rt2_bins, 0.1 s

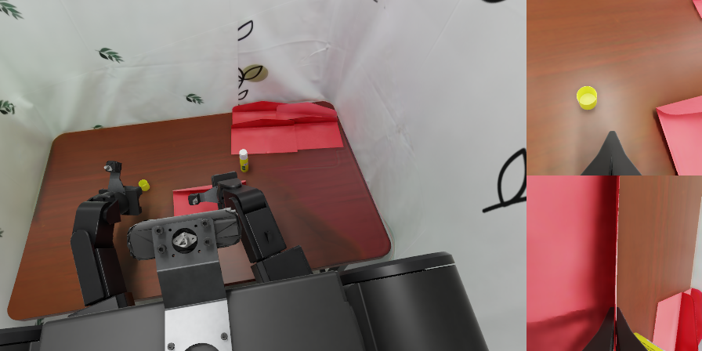R 464 -7 37, 68 23 -70, 72 0 70, 1. L 456 216 84, 69 -28 -67, -27 -95 13, 0. Camera -17 -46 818, 53 -10 -84, -18 -98 0

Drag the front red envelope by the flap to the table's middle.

0 130 131 128 128 130 127 255 128 128 128 128 128 128 255
